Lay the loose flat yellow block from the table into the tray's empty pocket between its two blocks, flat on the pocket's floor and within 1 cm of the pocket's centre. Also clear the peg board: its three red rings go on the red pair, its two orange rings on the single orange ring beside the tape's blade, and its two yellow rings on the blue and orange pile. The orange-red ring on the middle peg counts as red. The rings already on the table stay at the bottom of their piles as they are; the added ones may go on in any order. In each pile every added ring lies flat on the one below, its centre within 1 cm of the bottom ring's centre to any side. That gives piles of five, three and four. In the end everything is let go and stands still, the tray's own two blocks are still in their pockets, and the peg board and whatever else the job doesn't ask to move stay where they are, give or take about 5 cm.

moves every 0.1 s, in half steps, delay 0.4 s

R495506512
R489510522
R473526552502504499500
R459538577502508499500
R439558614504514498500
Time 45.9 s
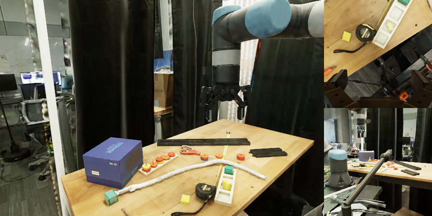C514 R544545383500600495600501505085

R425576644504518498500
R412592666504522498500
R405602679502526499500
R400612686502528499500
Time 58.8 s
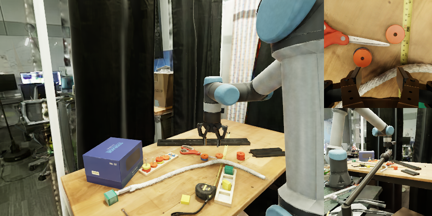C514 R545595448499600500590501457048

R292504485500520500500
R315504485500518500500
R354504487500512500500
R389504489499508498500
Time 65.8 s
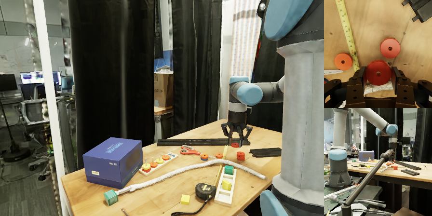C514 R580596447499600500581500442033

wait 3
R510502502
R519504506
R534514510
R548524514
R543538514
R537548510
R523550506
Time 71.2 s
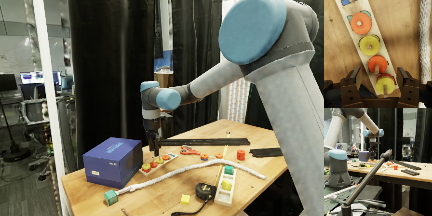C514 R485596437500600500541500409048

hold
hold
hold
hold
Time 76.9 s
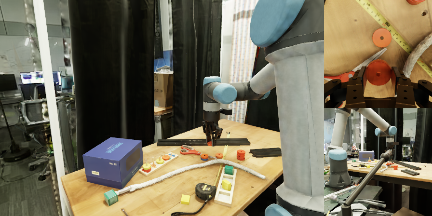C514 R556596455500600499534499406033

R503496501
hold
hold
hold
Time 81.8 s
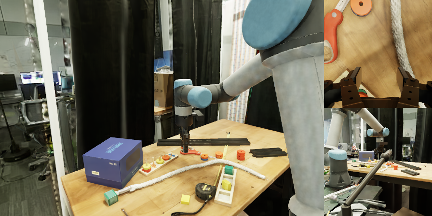C514 R514596441500600500500500400048

R365498456500524500500
R396498468500516500500
R431496479500510500500
R457496486
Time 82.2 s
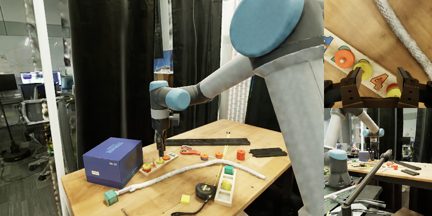C514 R490596434500600500482500402048

R476496492
R487496496
R492498497
R495498498
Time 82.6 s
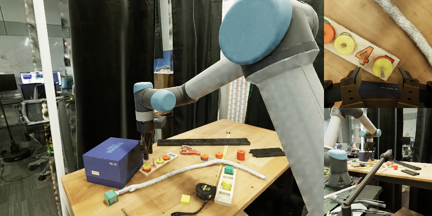C514 R478596430500600500475500403048

R496498500
hold
hold
hold
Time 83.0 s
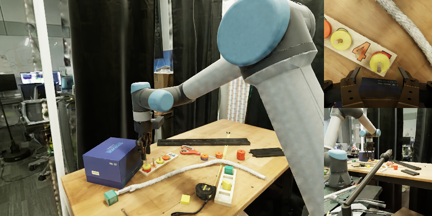C514 R477596430500600500475500403048

hold
hold
R502510499500496500500
R504518498500494500500
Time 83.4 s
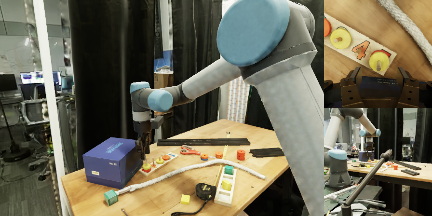C514 R476596430500600500475500403048

R504534498500490500500
R505548497500488500500
R504554498500488500500
R504556498500488500500
R504552498500492500500
R504546498
R504536498
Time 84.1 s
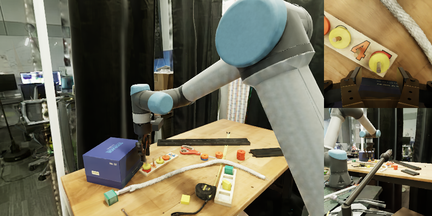C514 R477600430500600500479500402048

R504528498
R504520498
R504514498
R504510500
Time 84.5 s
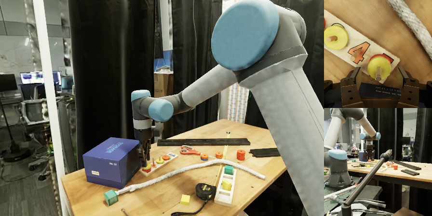C514 R477605430500600500482500402048

R504506500
R504504500
R503502501
hold
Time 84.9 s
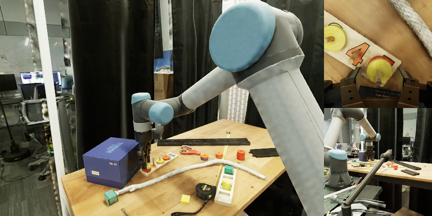C514 R477607430500600500482500402048

hold
hold
hold
R500498500500500500467
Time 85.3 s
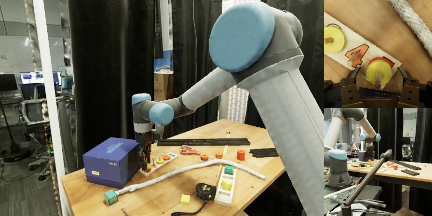C514 R477608430500600500482500402048

R500498500500500500467
R500498500500500500467
hold
R500490500500500500482
R500482500500500500482
R498456501500500500482
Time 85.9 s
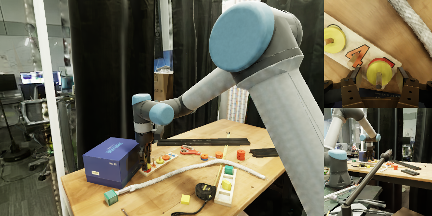C514 R477608430500600500482500402034

R498432501
R498406501
R498388501
R531392513
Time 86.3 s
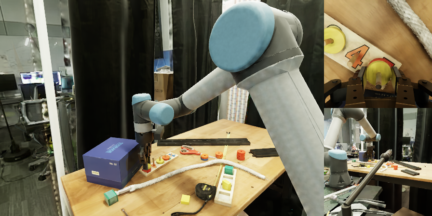C514 R477606429500600500482500402033

R564400524
R618432541
R661462557
R695492565
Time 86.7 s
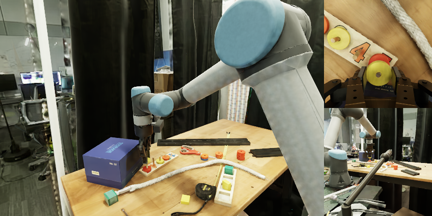C514 R478595430500600499482499402033

R713512571
R721522571
R723528572
R704528564
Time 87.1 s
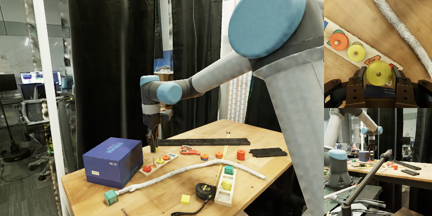C514 R492590435500600500482500402033

R685526558
R642520544
R606514531
R569508521
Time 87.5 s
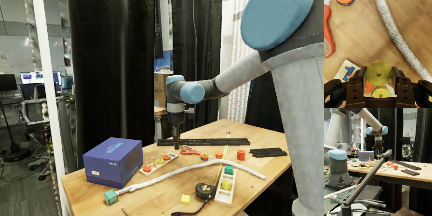C514 R519593444500600499482499402033

R542504512
R524500508
R513498504
R505496502
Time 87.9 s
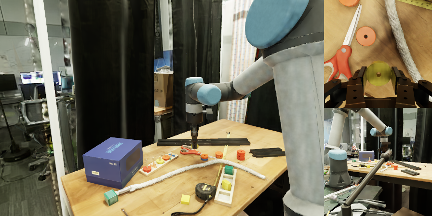C514 R536596449500600499482499402033

R503496501
hold
hold
hold
